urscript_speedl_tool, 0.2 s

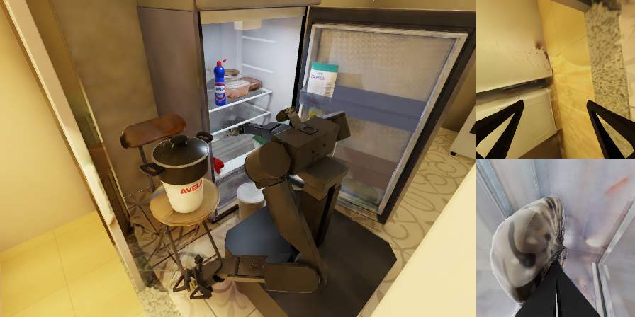R -5 789 1583, -41 30 86, -13 -95 27, 0. L -201 926 462, -82 50 -27, 48 86 16, 99. Camera 1224, 0 56 83, 100 0 0

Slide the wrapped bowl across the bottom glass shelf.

speedl(in_tool([-0.015, -0.024, 0.004, 0.03, -0.02, 0.00]), a=5) # right
rq_move(255) # right
speedl(in_tool([0.000, 0.000, 0.000, 0.00, 0.00, 0.00]), a=5) # left
rq_move(1) # left
